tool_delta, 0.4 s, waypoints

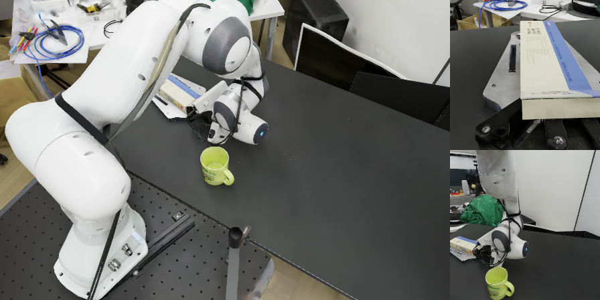R -130 970 858, -68 34 65, 70 0 72, 6. Camera 1010, 0 83 56, 100 0 0

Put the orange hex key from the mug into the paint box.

R500499499506499515494
